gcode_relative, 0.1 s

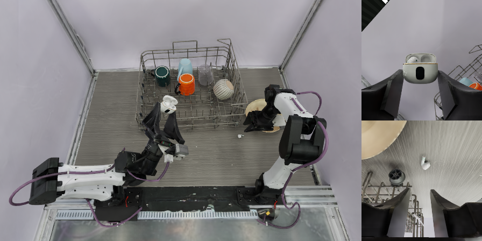R 297 -283 81, 0 18 -98, -100 2 1, 35. L 184 68 404, 69 -47 55, 7 -71 -70, 54. Camera -172 10 941, 51 2 -86, -1 -100 -3

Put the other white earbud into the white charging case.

T1 G91 G1 X-5.3 Y1.7 Z-9.6 A0.2 B0.6 C-0.2 S36.1
T2 G91 G1 X-0.5 Y10.7 Z-5.3 A-0.1 B0.0 C0.4 S43.0
